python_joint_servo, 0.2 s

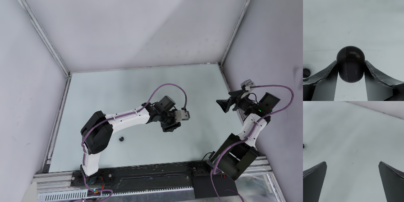R joints -47 67 48 -20 -75 -36, 292 -390 236, 85 50 -16, 50 -86 -3, 85. L joints -58 113 85 -27 18 25, 218 -122 92, 3 -63 -78, -100 -2 -1, 40. Camera -186 2 956, 56 -3 -83, -7 -100 -2
right.servo_j([-0.825, 1.171, 0.842, -0.342, -1.311, -0.627])
right.gripper.move(0.085)
left.servo_j([-1.020, 1.975, 1.482, -0.476, 0.312, 0.434])
left.gripper.move(0.040)

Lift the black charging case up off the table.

right.servo_j([-0.823, 1.160, 0.837, -0.344, -1.323, -0.621])
left.servo_j([-0.976, 1.771, 1.277, -0.221, 0.446, 0.628])
left.gripper.move(0.000)
